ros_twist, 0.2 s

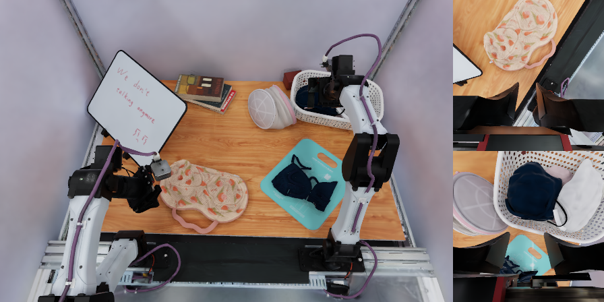R 515 -312 150, 59 2 -80, 3 -100 0, 83. L 131 236 179, 28 -56 -78, -87 -49 5, 36. Camera -172 12 955, 51 2 -86, 2 -100 -1

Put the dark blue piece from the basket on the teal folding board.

right_twist: {linear: {x: 0.062, y: -0.010, z: 0.004}, angular: {x: 0.00, y: -0.03, z: -0.22}}
right_gripper: {position: 0.084}
left_twist: {linear: {x: 0.002, y: 0.001, z: 0.004}, angular: {x: 0.00, y: -0.02, z: 0.01}}
left_gripper: {position: 0.038}
